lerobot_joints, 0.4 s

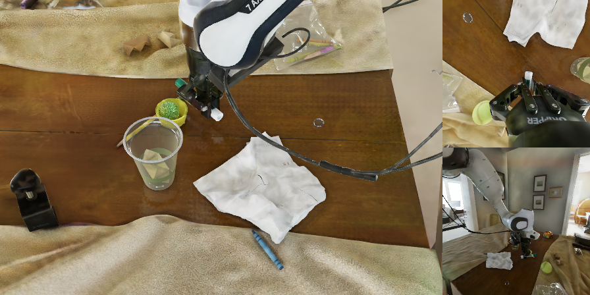R joints -8 30 -2 -116 1 145 18, 586 -97 37, -1 1 -100, 46 89 0, 19. Camera 356 564 785, 19 -60 -78, -95 -30 0
{"j1.pos": -7.9, "j2.pos": 29.9, "j3.pos": -1.7, "j4.pos": -116.5, "j5.pos": 0.6, "j6.pos": 144.7, "j7.pos": 18.0, "grip.pos": 21}

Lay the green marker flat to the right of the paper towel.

{"j1.pos": -13.2, "j2.pos": 20.7, "j3.pos": -3.2, "j4.pos": -124.6, "j5.pos": 0.7, "j6.pos": 144.4, "j7.pos": 11.4, "grip.pos": 0}
